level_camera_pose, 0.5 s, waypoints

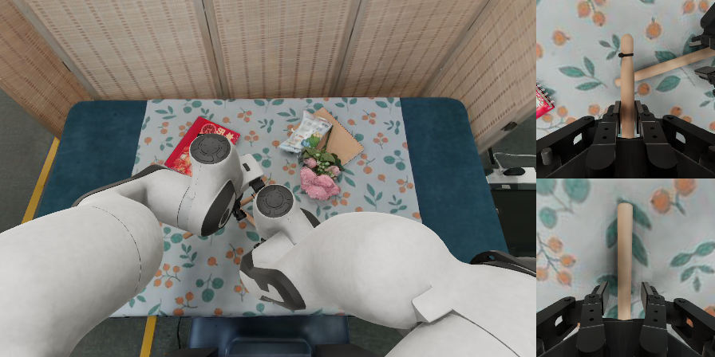R 5 848 185, 0 100 1, -65 1 -76, 37. L -104 774 252, 0 100 0, 52 0 -85, 15. Camera 878, -1 92 40, 100 1 0
R501712296500600501435501424037 L474694313500600500552500415015

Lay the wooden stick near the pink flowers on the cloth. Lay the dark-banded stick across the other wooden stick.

R505696295500600500435500424051 L480695311502600501555500417000
